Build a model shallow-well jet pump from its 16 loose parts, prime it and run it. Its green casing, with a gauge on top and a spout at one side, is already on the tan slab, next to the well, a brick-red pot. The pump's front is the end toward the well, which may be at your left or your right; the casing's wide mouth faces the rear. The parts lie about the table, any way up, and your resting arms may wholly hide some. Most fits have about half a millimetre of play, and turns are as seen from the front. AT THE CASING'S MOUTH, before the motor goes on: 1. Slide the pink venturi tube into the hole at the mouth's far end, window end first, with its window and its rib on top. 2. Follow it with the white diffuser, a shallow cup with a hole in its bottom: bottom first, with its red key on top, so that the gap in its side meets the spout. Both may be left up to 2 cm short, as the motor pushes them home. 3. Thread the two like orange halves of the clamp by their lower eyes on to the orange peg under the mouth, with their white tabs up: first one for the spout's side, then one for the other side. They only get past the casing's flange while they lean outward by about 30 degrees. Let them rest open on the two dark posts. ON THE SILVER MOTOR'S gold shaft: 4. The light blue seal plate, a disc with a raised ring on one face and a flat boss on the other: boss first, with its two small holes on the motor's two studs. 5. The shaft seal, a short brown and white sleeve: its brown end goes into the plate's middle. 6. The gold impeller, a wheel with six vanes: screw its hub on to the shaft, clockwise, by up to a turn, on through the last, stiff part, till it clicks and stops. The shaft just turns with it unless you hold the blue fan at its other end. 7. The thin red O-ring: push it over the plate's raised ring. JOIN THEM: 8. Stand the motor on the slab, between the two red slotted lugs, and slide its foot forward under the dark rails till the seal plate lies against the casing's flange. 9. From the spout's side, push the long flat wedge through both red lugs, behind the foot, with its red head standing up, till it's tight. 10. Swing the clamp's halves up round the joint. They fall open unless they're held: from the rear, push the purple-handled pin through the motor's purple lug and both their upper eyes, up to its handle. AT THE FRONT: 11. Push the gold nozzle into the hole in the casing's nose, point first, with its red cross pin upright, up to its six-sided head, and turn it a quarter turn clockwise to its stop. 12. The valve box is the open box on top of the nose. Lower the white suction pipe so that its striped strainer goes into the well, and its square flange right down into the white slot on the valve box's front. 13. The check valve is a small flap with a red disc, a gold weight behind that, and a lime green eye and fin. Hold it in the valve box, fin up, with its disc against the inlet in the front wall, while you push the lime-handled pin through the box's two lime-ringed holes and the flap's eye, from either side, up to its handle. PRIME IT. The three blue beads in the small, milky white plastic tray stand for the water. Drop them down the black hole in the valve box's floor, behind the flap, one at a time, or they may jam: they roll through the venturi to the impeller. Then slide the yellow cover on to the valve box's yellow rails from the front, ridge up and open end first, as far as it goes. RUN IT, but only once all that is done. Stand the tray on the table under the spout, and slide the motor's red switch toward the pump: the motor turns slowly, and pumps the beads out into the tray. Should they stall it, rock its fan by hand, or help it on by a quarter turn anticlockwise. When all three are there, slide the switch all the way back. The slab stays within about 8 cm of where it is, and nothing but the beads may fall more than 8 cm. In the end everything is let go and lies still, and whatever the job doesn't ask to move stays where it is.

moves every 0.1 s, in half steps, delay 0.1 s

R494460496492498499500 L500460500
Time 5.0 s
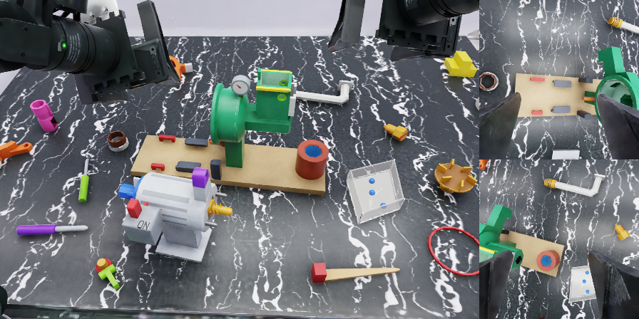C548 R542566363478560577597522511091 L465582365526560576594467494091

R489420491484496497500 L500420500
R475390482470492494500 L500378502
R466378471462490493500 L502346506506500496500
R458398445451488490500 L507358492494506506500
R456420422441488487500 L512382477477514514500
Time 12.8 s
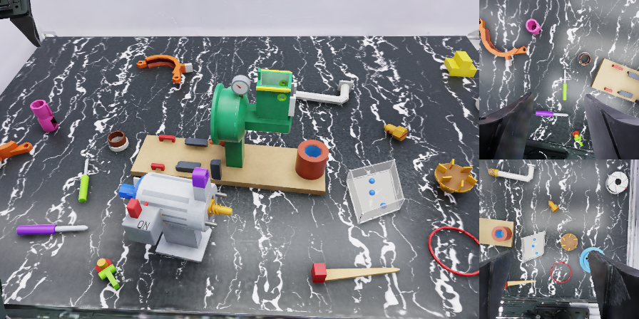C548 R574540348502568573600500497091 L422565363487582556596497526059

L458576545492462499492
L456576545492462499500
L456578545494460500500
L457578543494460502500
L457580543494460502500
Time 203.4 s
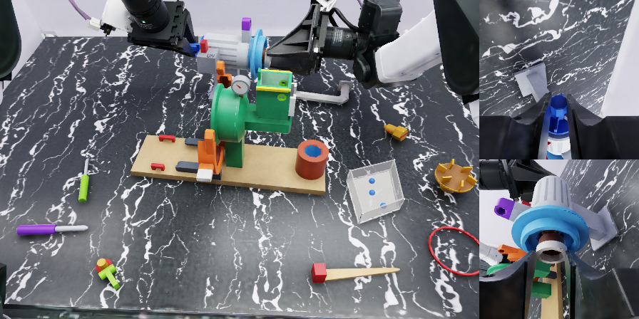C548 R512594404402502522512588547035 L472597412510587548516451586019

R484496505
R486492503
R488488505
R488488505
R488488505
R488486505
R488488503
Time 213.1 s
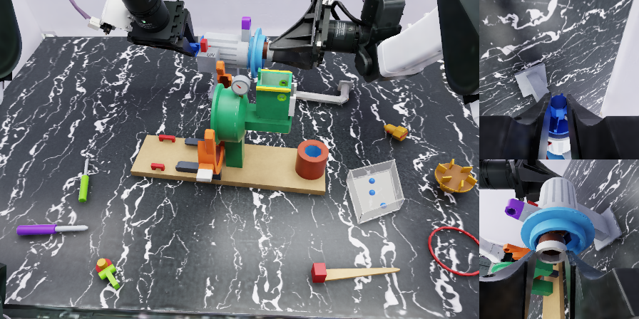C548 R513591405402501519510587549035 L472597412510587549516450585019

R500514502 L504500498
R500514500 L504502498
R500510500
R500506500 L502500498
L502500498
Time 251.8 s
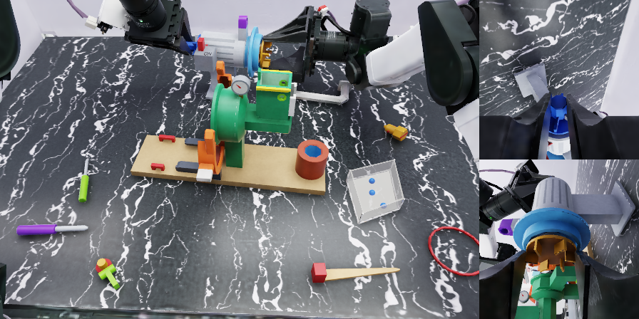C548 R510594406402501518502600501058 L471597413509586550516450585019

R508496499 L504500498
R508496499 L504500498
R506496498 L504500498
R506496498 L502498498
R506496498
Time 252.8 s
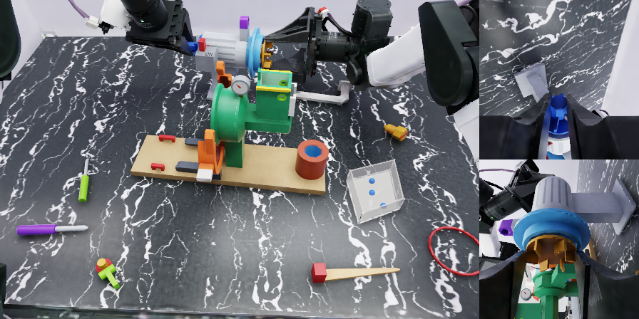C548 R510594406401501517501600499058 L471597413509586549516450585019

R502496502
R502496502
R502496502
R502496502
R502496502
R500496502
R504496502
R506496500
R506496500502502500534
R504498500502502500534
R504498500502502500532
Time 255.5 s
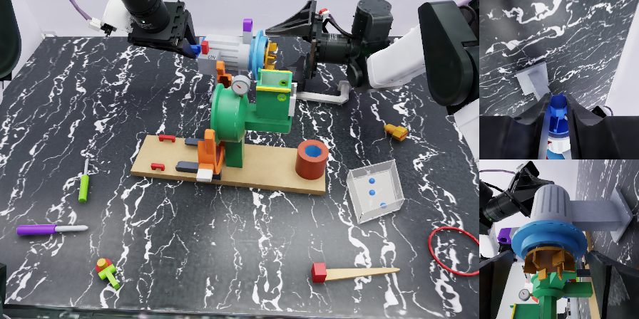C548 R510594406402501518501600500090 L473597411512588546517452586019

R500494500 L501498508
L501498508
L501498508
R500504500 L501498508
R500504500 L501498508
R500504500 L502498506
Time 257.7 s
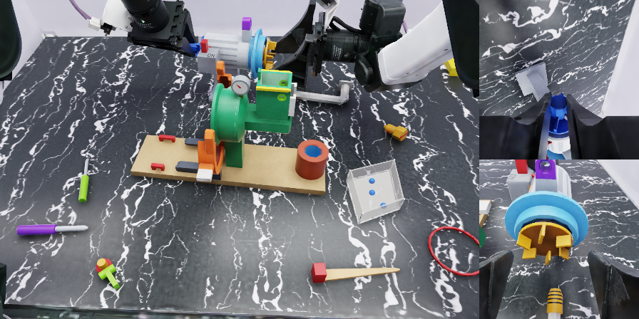C548 R512597404402501518518479596090 L472597412511587548517451586019

R495480516675506470500
R497478516675506470500
R497480514673506472500
R497480512673504472500
R495486508626504480500
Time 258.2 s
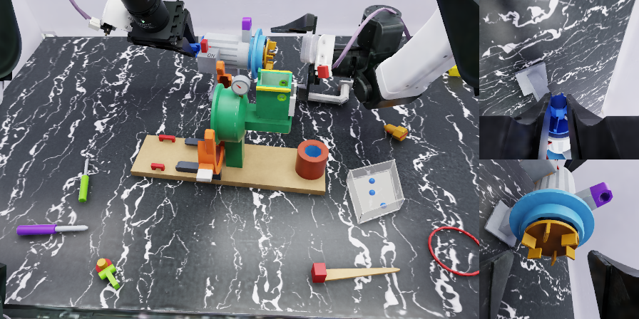C548 R512593406402499518507406532090 L472597412511587548517451586019

R496504506577504486500
R496524504535504493500
R496528504514504495500
R496530504504504498500
R494532506
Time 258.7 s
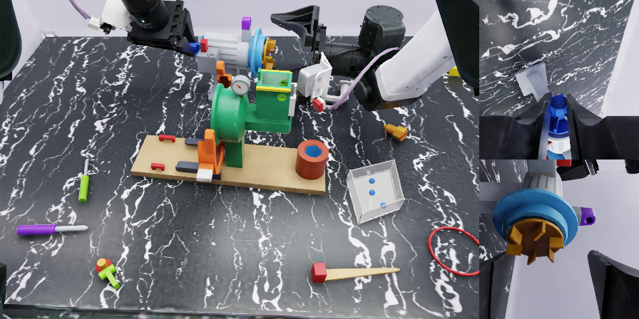C548 R512590406402498518502400497090 L472597412511587548516451585019

R494530504
R496530504
R500520504494500500500
R504508504
R504500502
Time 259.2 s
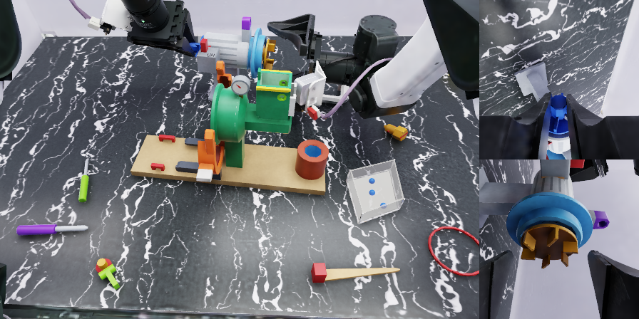C548 R511594406402498519501400497090 L472597412511587548516451585019

R504496502
R504496502
R502496502
hold
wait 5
R500496502
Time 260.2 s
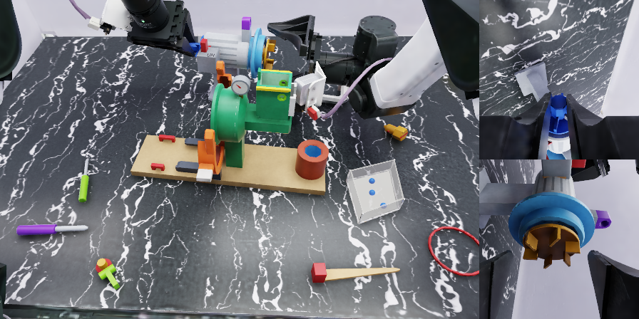C548 R511594407402498519501400499090 L472597412511587548516451585019

hold
hold
hold
hold
hold
R499500492500500500477
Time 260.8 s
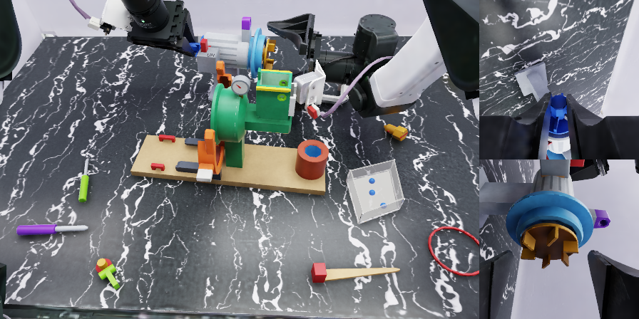C548 R511594407402498519502400498090 L472597412511587548516451585019

R497500486498500500477
R496500480498500500483
R498502476
R498500472496500502500
R496492470
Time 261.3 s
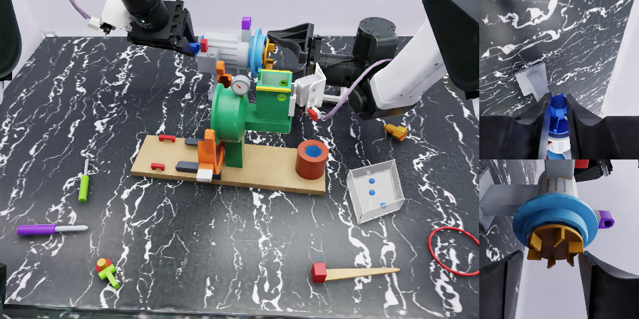C548 R511596406402499519501400501068 L472597412511587548516451585019

R494486473
R494486477
R493486481
R493486481
R495486482
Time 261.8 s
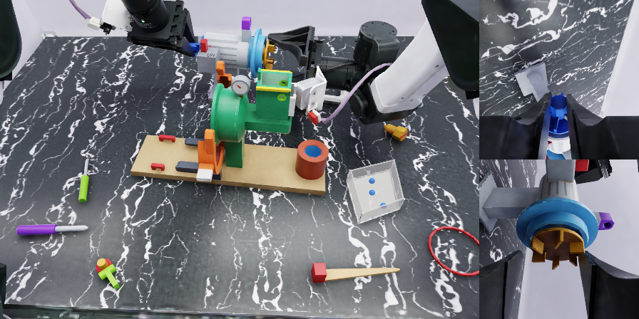C548 R511596405402498520502400501068 L472597412511587548516451585019

R493486481
R495486486
R497488492
R500488498
R502488500
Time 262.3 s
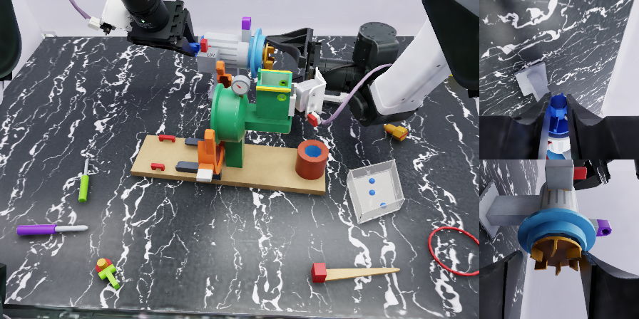C548 R510595402402499519502400502068 L472597412511587548516451585019

R502490502
R502494502
hold
hold
R502500502500500500460
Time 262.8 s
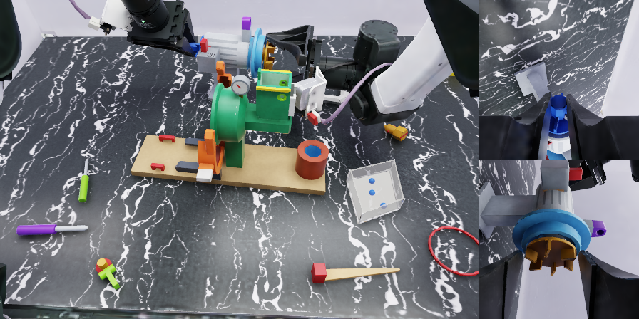C548 R510594402402498519502400501068 L472597412511587548516451585019

R502502502500500500460
R502500502500500500460
R502498502502500500460
R502498502502500500460
R500498502486500503490
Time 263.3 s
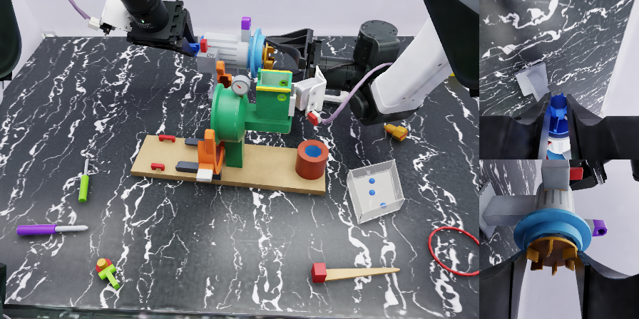C548 R510594402402498519502400501057 L472597412511587548516451585019

R498496502471500506490
R496496502457500509490
R496496504447500510490
R498496504441500509490
R500496506439500509490
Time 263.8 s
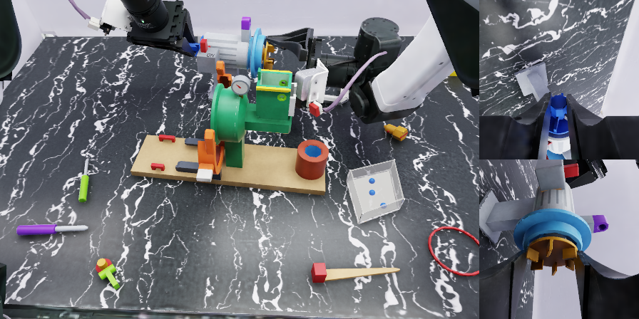C548 R510594402402498519506402520057 L472597412511587548516451585019

R501496508437500511490
R503496508437500511490
R501496508437498511490
R499496508435498511490
R499496508435498511490
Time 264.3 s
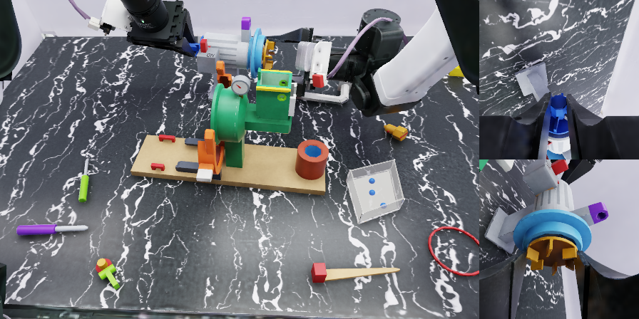C548 R510593402402498520512415551057 L472597412511587548516451586019

R499496508435498511490
R499496508435498511490
R497496508435498511490
R498498506435498511490
R498498506435498511490
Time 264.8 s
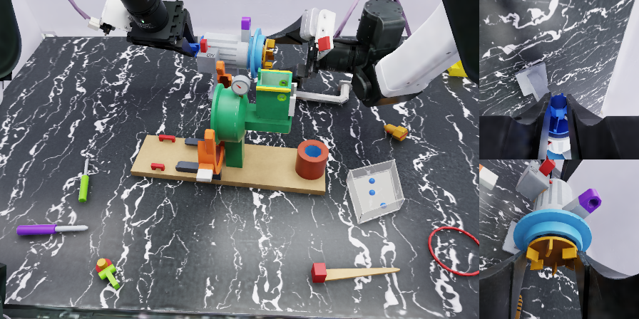C548 R510593403402498519516435574057 L472597412511587548516451586019

R498498506435498511490
R497498508435498511490
R499500508437498511490
R499500508439500511490
R499500510441500511490
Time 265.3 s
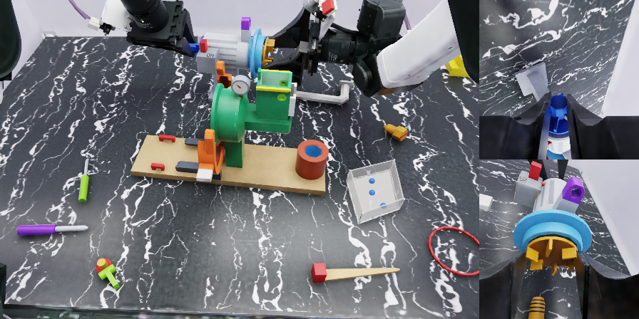C548 R510593403402500520519470593057 L472597412511587548517451585019

R499500512441498511490
R499500514441498511490
R499502514443498512490
R499502512443498512490
R501502512445500512490
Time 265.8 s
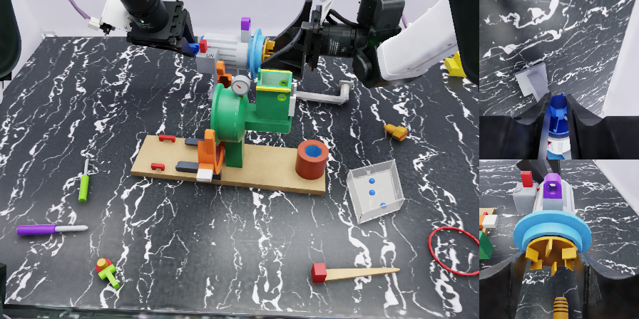C548 R510592403402501520520505598057 L472597412511587548517451586019

R501502512443498514490
R501502512443498514490
R501502512443498514490
R501504512443498512490
R501504510443498512490
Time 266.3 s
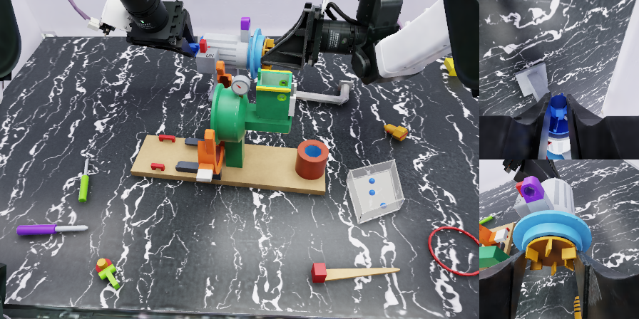C548 R510592404402501520519538591057 L472597412511587548516451586019

R501504510443498512490
R501504510441498513490
R501504510439498513490
R501504508449498510490
R502504506461500507490
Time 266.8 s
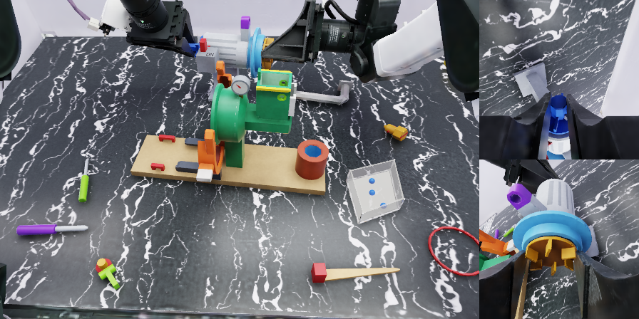C548 R510592404402501519516558580057 L472597412511587548515451586019

R502504504469500506490
R502506504474500504490
R502506504476500504490
R502506504478500504490
R502506504478500504490
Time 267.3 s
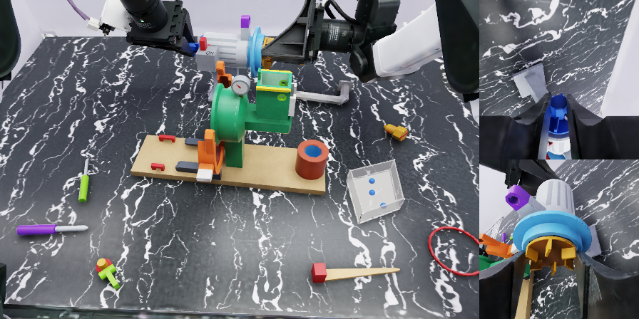C548 R510592405402501519515564575057 L472597412511587548515451586019

R502506502482500503490
R502506500486500501490
R500506500490500501490
R500506500492500499490
R502506500
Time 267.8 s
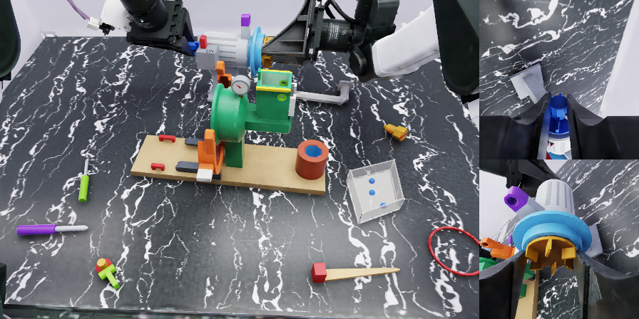C548 R510592405402500519514569571057 L472597412511587548515451586019

R500506500
R500506500
R500506500
R502506500
R502506500
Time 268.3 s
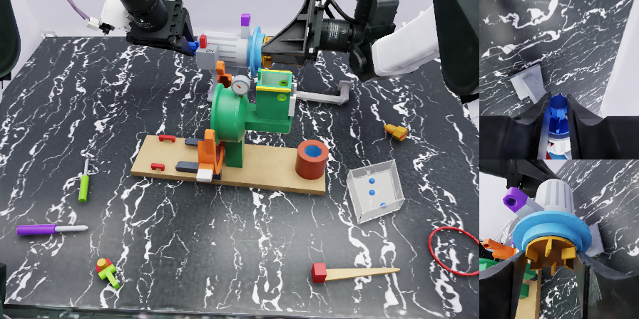C548 R510592405402501519514571569057 L472597412511587548515451586019

R504504500490500503490
R506502500477500506490
R506502500465500507490
R506502502457500509490
R506502502455500510490
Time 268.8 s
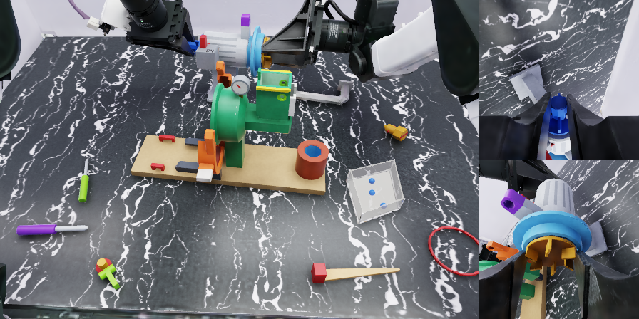C548 R510592405402501519512579561057 L472597412511587548516451585020

R506502502453502510490
R506502502455502510490
R506502504457502511490
R508502505459502511490
R508502507461502509490
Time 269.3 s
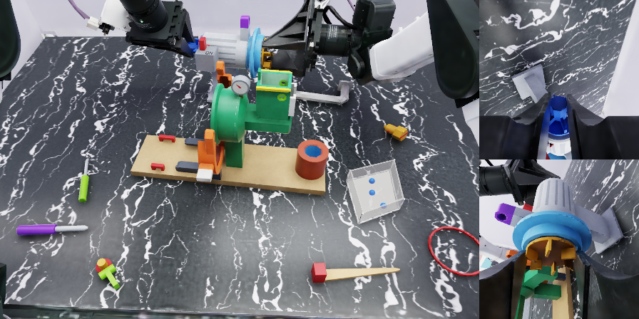C548 R509593404402502518508594533057 L472597412511587548517451586019

R508502507463502509490 L502500504
R508502507465502509490 L502500504
R508502507465502509490 L502498504
R508502507465502509490 L502498504
R508502507471504508490 L502498504
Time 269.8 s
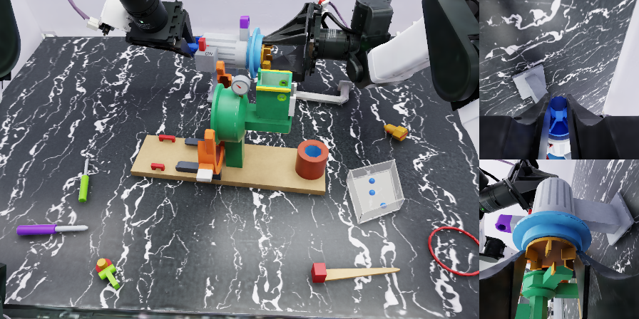C548 R509593404402502517503600509057 L472598412511587547517452586019

R508502507481504507490 L502498504
R508500507492504503490 L502498504
R508500507 L502498504
R508500507 L502498504
R508500507 L502498504
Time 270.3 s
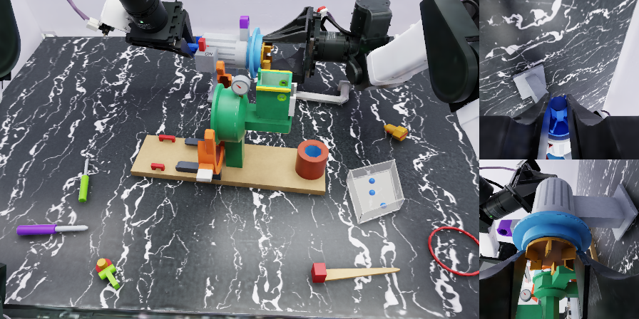C548 R509593404402502517502600500057 L472598412511588547516452586019

R508500507 L502498504
R508500507 L502498504
R508500505504504500490 L502498504
R506500504506504500490 L502498504
R506500504 L502498504
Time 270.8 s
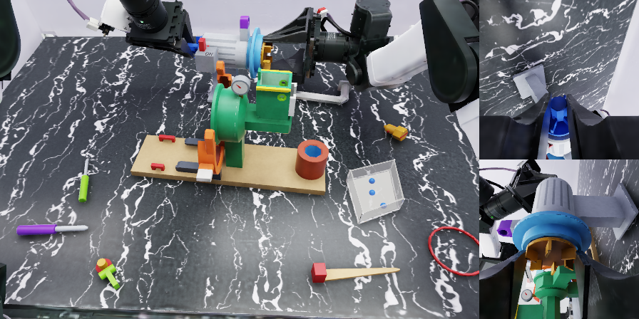C548 R509593404402501517501600499057 L472598412511587547516452586019

R506500504506504500490 L502498504
R506500504
R504500504
hold
hold
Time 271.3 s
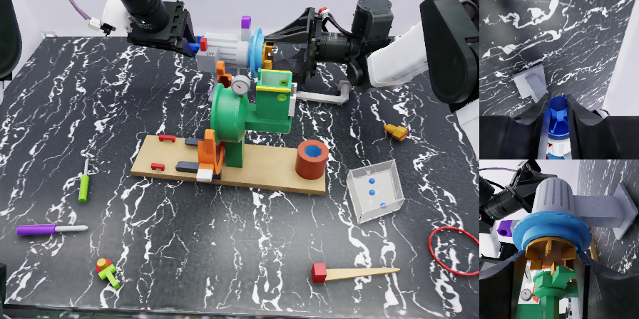C548 R510593405402501518501600499057 L472598412511587548517451585019

hold
hold
R500500502502502500520
R500500502502500500520
R500498502502500500519
R495500492
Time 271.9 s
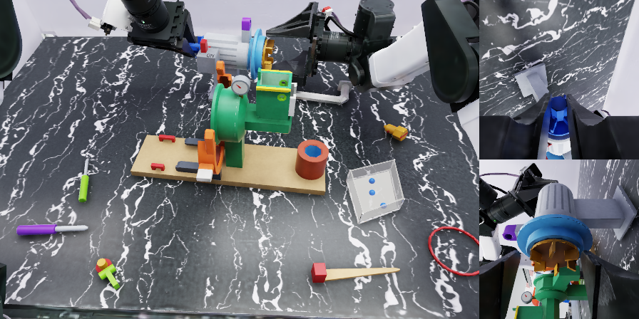C548 R512593407402501522500600500075 L472598412511587548517451585019

R483502483502490498500
R479504480500488498500
R483502481500490498500
R510504479500492498500
R536504477500492498500
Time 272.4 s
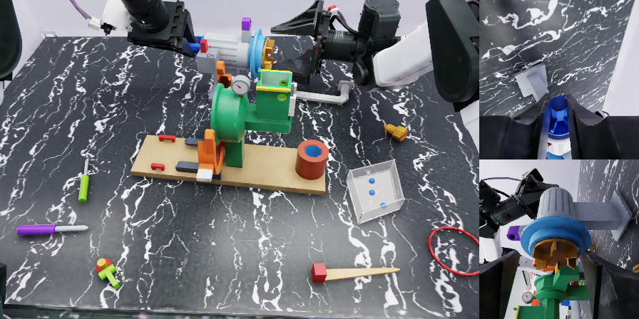C548 R513593407403500523500600500076 L472598412511587548517451585019

R562498471499494492500
R577482468501494486500
R590464459502498474500
R588442449505498464500
R567442445505496466500
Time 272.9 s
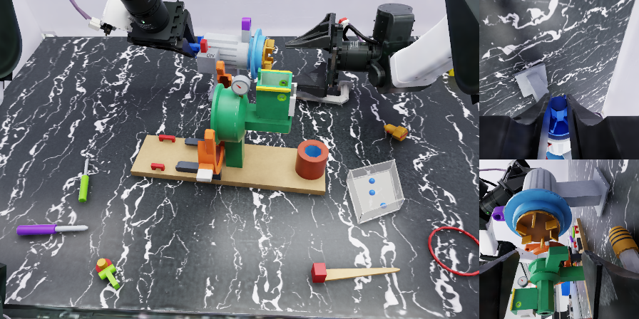C548 R522597402402509520508600495076 L472598412511587548517451585019

R556462426501492464505
R557496412491492461505
R555510416487494465500
R563504413489498461500
R565488409493498459500
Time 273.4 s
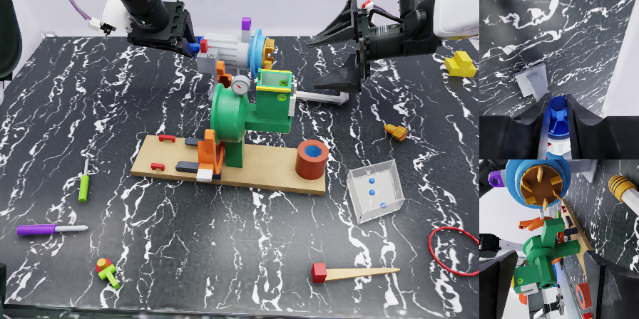C548 R532594390406531517530595495080 L472598412511587548517451585019

R559478412497496462500
R560478406497496462505
R560490400493496461505
R558502398489496463500
R558508396487498461500
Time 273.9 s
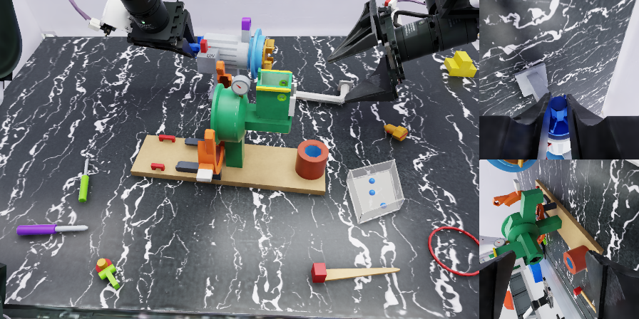C548 R542592377416551515551586496085 L472598412511587548516451586019

R558508396489498461500
R556506398489498463500
R558504400491498461505
R560506400491498461505
R556510402489498463500
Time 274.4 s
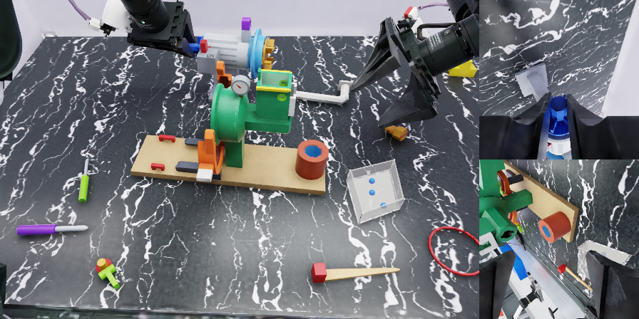C548 R550595363428568512568573495088 L472598412511587548516451586019

R556512400489498461500
R558514398489498461500
R556514400489500463500
R556514400487500461500
R556518400487500459500
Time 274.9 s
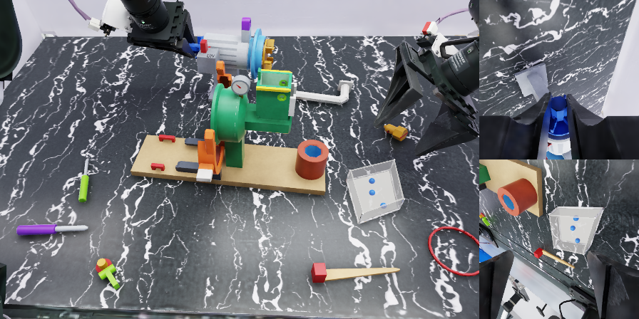C548 R560598347446584510584554494090 L472598412511587548516451586019

R552520406487500463500
R552524402487500461500
R552526400487498459500
R547524407487498461500
R547526415487498461500
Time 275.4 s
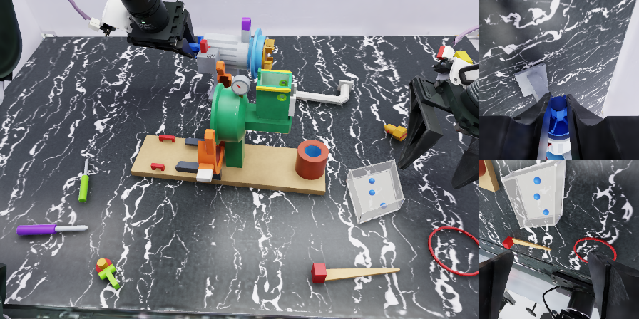C548 R568602332467594506594533494090 L472598412511587548516451586019

R542526423489500463500
R538530425487500465500
R529524440490500471500
R523522458492500475500
R521522466494502477500
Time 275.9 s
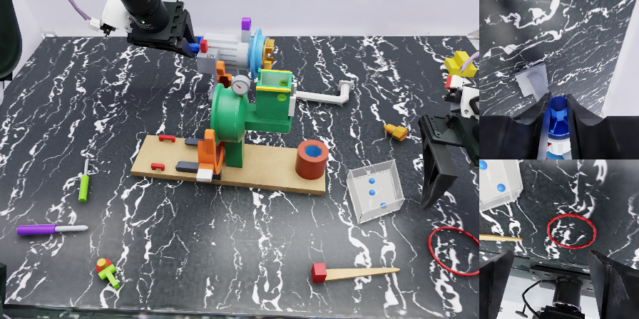C548 R574606322484599502598516495090 L472598412511587548516451586019

R516524469494502479500
R514520469493504481500
R512516475495504484500
R512516475495504484500
R510516475495504484500
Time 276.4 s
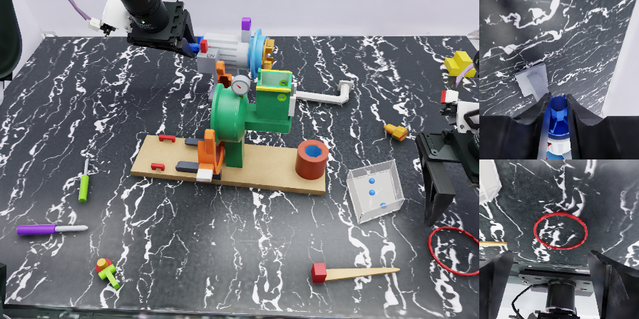C548 R576611319494600501600506496090 L472598412511587548516451586019

R510514473495504486500
R510510477495506488500
R508504481495506492500
R505502482496506494500
R503500482496504496500
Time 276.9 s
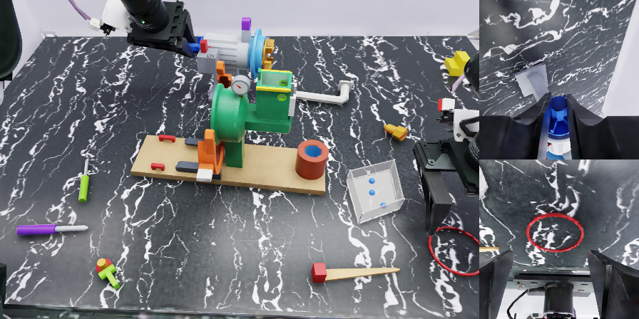C548 R577612318499600501600501496090 L472598412511587548516451586019

R503500482494504496500
R504500480494504498500
R503500482494504498500
R501500482494502498500
R501500488
